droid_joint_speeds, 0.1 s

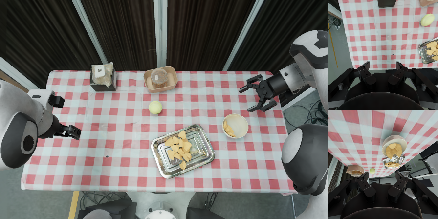R joints -11 34 -11 -96 40 87 -4, 546 -290 168, -30 72 -63, -95 -29 12, 85. L joints 9 -38 11 -161 8 124 -35, 306 361 247, 0 0 -100, 5 -100 0, 84. Camera 177 -2 897, 37 5 -93, 11 -99 -1

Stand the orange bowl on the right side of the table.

[-0.02, -0.01, 0.02, 0.00, -0.03, 0.00, 0.01, 0.00, 0.00, 0.00, 0.00, 0.00, 0.00, 0.00, 0.00, 0.02]
